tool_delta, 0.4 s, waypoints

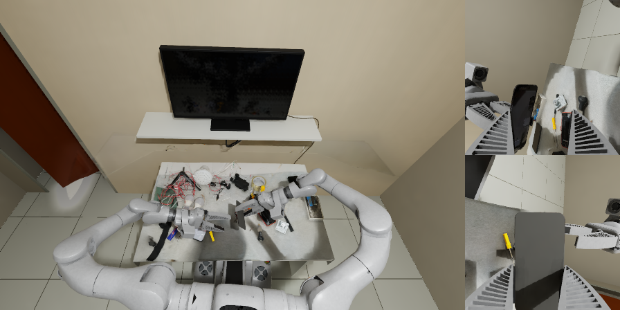R 78 972 488, -81 58 -9, -58 -81 -2, 63. L -5 981 430, 94 35 3, -33 90 -27, 80. Camera 1247, 2 75 66, 100 -3 0

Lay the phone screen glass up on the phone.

R497506489531499487489 L503479485460492501492
